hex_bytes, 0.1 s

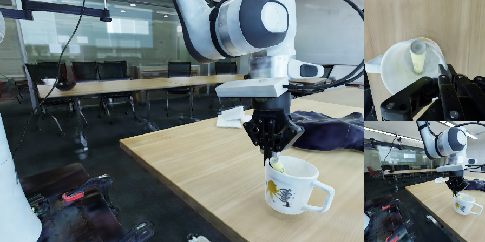R 194 218 417, 7 99 -15, -55 16 82, 7. Camera 322, 0 29 96, 100 -1 0

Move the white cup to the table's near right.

8067BA85E8057F27E6FF0
